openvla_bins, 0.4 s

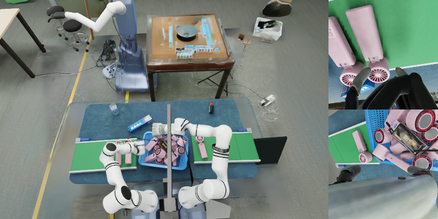R 7 167 1207, 52 40 75, -84 6 55, 86, tips -1 77 139, -12 149 155, -14 79 84, -31 80 76, -48 86 70. L -368 295 1341, 3 14 99, -99 -11 4, 47, tips 16 86 130, 34 131 146, 27 79 92, 41 82 81, 57 89 63. Camera 1394, -2 -54 -84

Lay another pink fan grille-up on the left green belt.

111 130 152 152 140 171 222 128 128 128 128 128 128 128 128 128 128 128 128 128 128 128 123 124 129 130 132 138 130 128 128 128 128 128 128 128 128 128 128 128 128 128 128 128
